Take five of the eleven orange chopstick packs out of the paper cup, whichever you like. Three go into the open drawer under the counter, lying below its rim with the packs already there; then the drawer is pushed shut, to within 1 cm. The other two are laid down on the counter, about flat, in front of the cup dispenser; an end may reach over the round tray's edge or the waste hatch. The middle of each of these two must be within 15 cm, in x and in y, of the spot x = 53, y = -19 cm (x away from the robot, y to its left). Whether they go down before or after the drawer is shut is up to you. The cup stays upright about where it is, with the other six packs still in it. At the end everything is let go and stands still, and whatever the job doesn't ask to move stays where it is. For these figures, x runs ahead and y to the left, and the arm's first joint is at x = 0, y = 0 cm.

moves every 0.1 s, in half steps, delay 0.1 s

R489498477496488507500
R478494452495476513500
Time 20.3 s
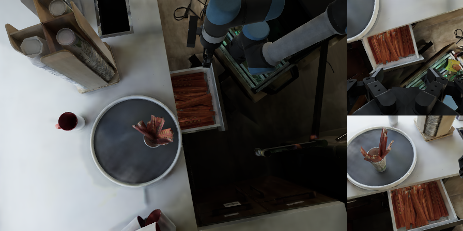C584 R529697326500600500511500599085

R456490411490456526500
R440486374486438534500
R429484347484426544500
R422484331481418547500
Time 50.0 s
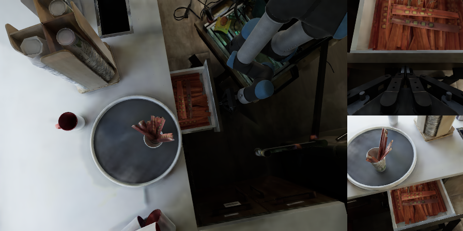C584 R562793294452587492483500599001

R375498475497500514499
R367496473497500514499
R363496472497500516499
R361496472497500516499
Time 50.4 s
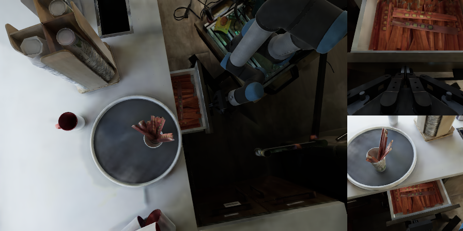C584 R548793291447585491483499599001

R360496473497498516499
R360498473497498516499
R362498474497498516499
R362498474497500516499
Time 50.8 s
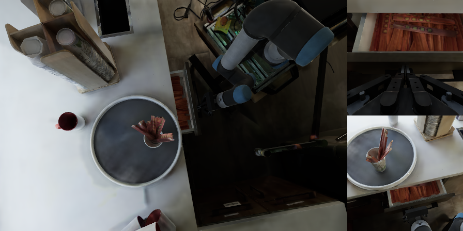C584 R532793288442581490483499599001

R378498475497500514499
R392496478497500512499
R414498483498500508499
R432498485
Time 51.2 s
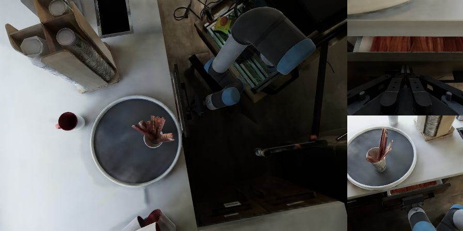C584 R517793286438578490483499599001

R443498488
R451498489
R455500490
R457500491
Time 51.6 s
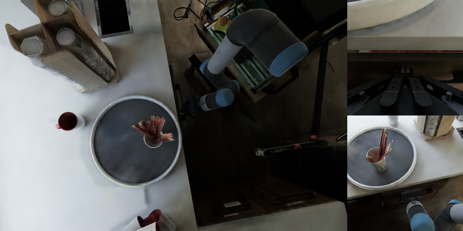C584 R510792284437577489483499599001

R467500493
R477500493
R487500495
R493500496
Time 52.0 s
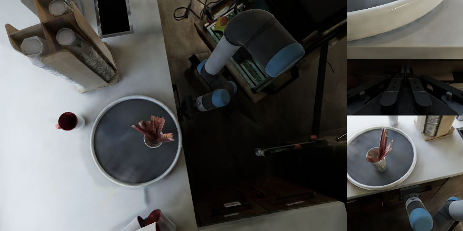C584 R506792284437577489483499599001

R495500497
R497500497
R497500497
hold
hold
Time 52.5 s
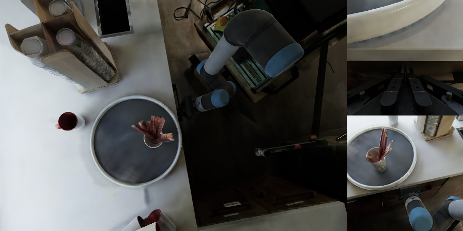C584 R505792283437577489483499599001

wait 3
R524486503
R545470508
R573440512498498502499
R593414514498496502499
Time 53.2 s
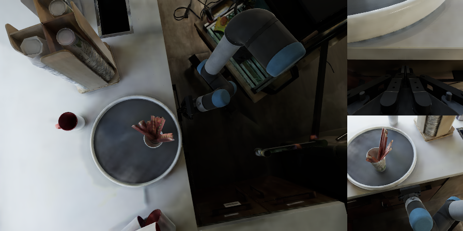C584 R507791283437577489483500598001

R574376508493486505499
R549346501490478506499
R514322491488468510499
R487306483485462511499
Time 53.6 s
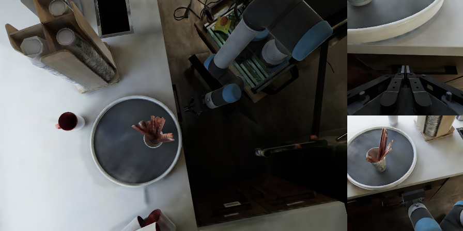C584 R515778284436575484478502598001

R466298478483458513499
R455294474482458515499
R443294471482458515514
R435294469482458515500
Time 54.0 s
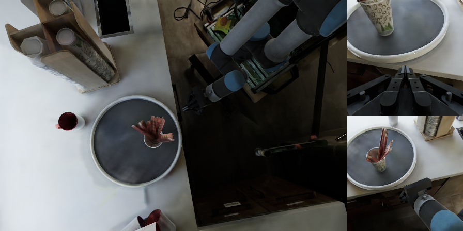C584 R512755281437571469462507592001

R423298469482458515508
R413302469482458515508
R399312468483460513509
R386322467485462513500
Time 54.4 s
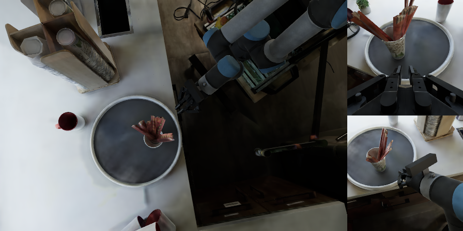C584 R502731277440565453446511583013

R386344469487468512516
R390362470488472510517
R409392476490478506514
R426418482493484505511
